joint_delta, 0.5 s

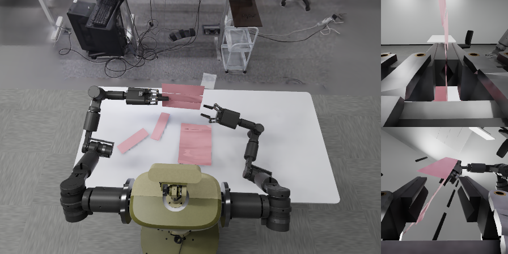R joints -65 88 109 -59 96 99 57, 527 -115 303, 17 96 23, -85 26 -46, 38. L joints -136 -83 103 -72 -100 79 63, 536 92 402, 0 -100 -1, -100 0 1, 1. Camera -142 -41 1379, 46 0 -89, 4 -100 2

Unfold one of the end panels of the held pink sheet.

R582467471525456545770502 L503500502495501499495499
